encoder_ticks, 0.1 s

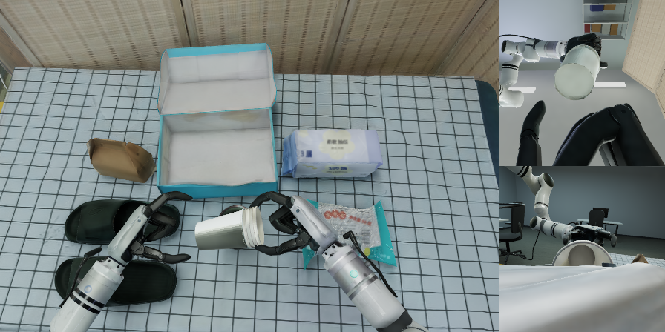R joints 4 -109 56 -104 -86 5 1, 370 -40 221, -10 99 4, 99 10 8, 63, tips -23 84 128, -37 135 142, -31 78 85, -43 79 67, -60 77 59. L joints -30 -85 -8 -91 88 66 -48, 370 90 220, -1 -97 24, 100 -1 1, 96, tips 15 72 140, 25 154 146, 30 81 88, 41 81 70, 55 84 57. Camera 221 -28 870, 38 0 -92, -2 -100 -1
2089,807,2686,862,1070,2100,2060,63,-23,84,128,-37,135,142,-31,78,85,-43,79,67,-60,77,59,1712,1076,1956,1016,3052,2795,1497,96,15,72,140,25,154,146,30,81,88,41,81,70,55,84,57

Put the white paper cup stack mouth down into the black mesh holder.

2102,842,2599,889,920,2225,2301,59,-23,84,128,-37,136,142,-31,78,85,-43,79,67,-60,77,59,1712,1053,1951,999,3033,2792,1539,96,15,72,140,25,154,146,30,81,88,41,81,70,55,84,57
